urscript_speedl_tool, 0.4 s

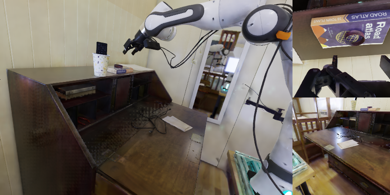R -108 42 940, -52 76 39, -60 1 -80, 76. Camera 421, 5 32 95, 99 -17 0

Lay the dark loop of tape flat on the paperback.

speedl(in_tool([0.001, -0.001, 0.000, 0.00, 0.00, 0.00]), a=5)
rq_move(36)
